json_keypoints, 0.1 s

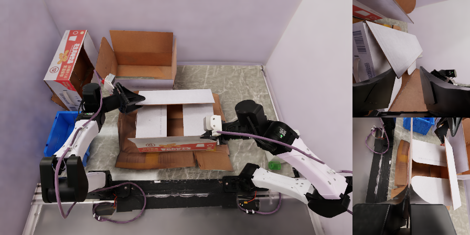R 110 -85 288, 12 88 -47, 96 2 28, 2. L 302 146 241, 53 -82 -21, -8 -30 95, 59. Camera -191 45 943, 50 -6 -86, -5 -100 4
{"right": {"points": [95.4, -190.5, 344.5, 99.2, -85.7, 285.3, 120.2, -85.3, 291.4]}, "left": {"points": [238.2, 244.7, 266.2, 298.8, 134.6, 278.4, 305.0, 158.0, 203.1]}}

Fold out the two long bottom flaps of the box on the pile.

{"right": {"points": [96.7, -188.6, 343.2, 100.4, -84.2, 283.2, 119.6, -83.7, 288.6]}, "left": {"points": [253.5, 237.4, 305.3, 327.7, 133.8, 333.4, 331.9, 160.8, 234.4]}}
